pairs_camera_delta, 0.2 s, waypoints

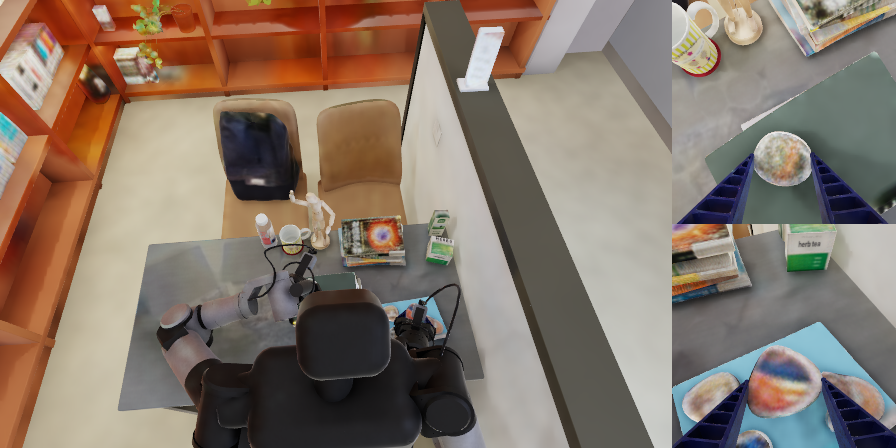R 266 306 1271, 22 -35 91, 96 23 -15, 66. L -86 200 1234, 21 3 98, 92 34 -21, 53. Camera 1336, -2 -50 -86

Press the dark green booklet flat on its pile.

R: position x=-1 y=-1 z=+0 rotation rx=-0.1 ry=+0.2 rz=-0.3 grip=-15 | L: position x=+83 y=+5 z=-2 rotation rx=+0.0 ry=+0.8 rz=+1.3 grip=-13
